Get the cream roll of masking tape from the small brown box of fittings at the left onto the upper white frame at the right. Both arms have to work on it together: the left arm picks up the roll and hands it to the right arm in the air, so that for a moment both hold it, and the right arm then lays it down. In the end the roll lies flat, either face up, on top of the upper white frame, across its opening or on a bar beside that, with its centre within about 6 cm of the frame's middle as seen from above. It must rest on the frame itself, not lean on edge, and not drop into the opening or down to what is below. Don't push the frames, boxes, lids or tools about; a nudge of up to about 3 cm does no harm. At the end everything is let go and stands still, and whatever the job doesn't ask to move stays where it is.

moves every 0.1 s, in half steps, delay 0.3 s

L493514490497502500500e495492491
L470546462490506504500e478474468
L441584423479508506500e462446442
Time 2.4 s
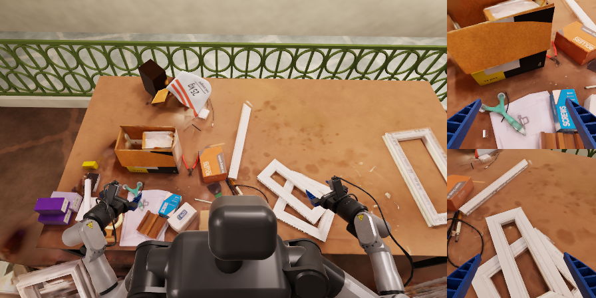C559 R603771363467558575591499541102e618718245 L398772357529556578594501465102e410757251

L417604391471506508500e454426428
L405602373470502509500e455416432
L412584377474498508500e465422445
L440552413480498505500e478446468
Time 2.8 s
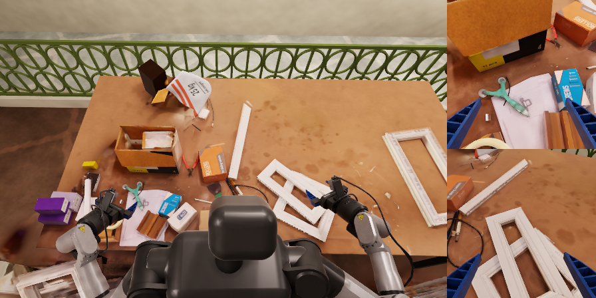C559 R603771363467558575591499541102e618718245 L390782348530563572592502460102e406751246

L473522460490498501500e490476487
L495504491
hold
hold
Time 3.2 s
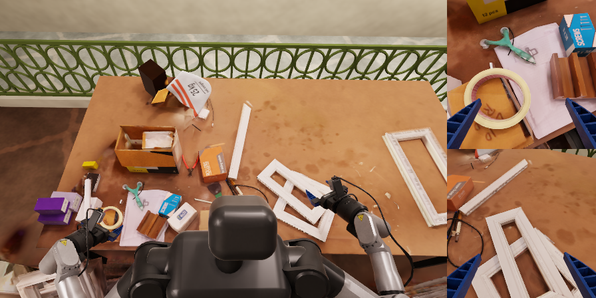C559 R603771363467558575591499541102e618718245 L375796328527574561592500460102e400738236

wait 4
L503510503500500500490
L505518506500500500490
L508522509500500500483
L507522510500500500488
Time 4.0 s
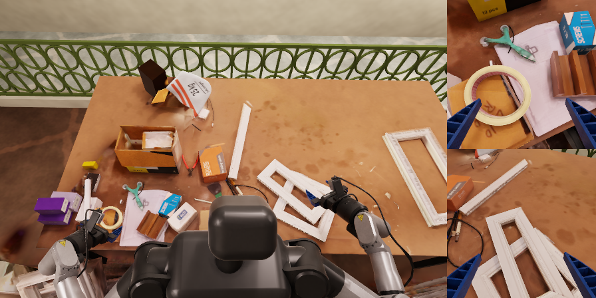C559 R603771363467558575591499541102e618718245 L375797328527574561592500460100e400738236

L507522510500500500483
L508522512500500500488
L508520512500500500483
L507520510500500500489
